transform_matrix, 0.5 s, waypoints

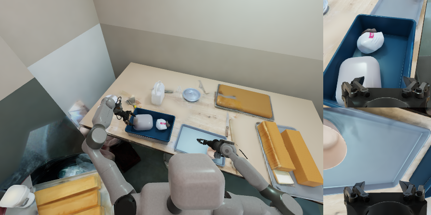R 470 -290 133, 61 26 -75, 1 94 33, 80. L 624 270 197, 3 -60 -80, -100 2 -5, 89. Camera -73 71 1213, 64 -3 -77, -2 -100 2
right matrix: -0.792 0.010 0.611 0.470 0.211 0.943 0.258 -0.290 -0.573 0.333 -0.748 0.133; gripper: 0.080
left matrix: -0.045 -0.999 0.027 0.624 -0.798 0.019 -0.603 0.270 0.602 -0.048 -0.797 0.197; gripper: 0.089

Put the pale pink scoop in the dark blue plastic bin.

right matrix: -0.748 0.462 0.477 0.343 0.478 0.873 -0.097 -0.432 -0.462 0.156 -0.873 0.121; gripper: 0.079
left matrix: -0.045 -0.999 0.026 0.624 -0.798 0.020 -0.602 0.269 0.601 -0.048 -0.798 0.197
